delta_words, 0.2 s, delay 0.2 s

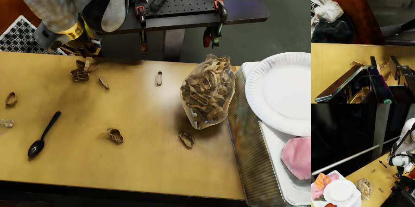R -233 548 477, 0 96 27, 100 1 -2, 27. Camera 596, 1 89 46, 100 -1 0

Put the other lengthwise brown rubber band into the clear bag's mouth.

R left 6 down 16 near 3 tipnear 1 ccw 1 close 1
